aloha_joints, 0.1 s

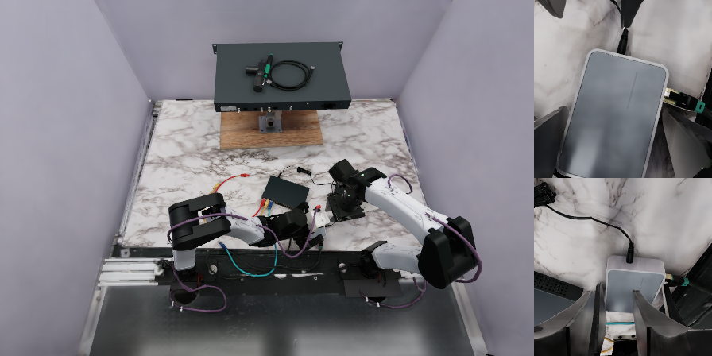R joints 27 70 46 -63 2 107, 164 -188 76, 4 -1 -100, -98 -17 -4, 35. L joints -75 106 43 30 -4 -1, 132 -119 21, 29 -79 -54, -95 -32 -4, 87. Camera -171 38 933, 49 -1 -87, -1 -100 0
[-1.305, 1.845, 0.755, 0.531, -0.069, -0.009, 0.97, 0.467, 1.220, 0.800, -1.106, 0.041, 1.864, 0.39]

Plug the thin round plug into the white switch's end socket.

[-1.283, 1.826, 0.750, 0.527, -0.010, 0.082, 0.97, 0.384, 1.167, 0.832, -1.238, 0.105, 1.781, 0.40]
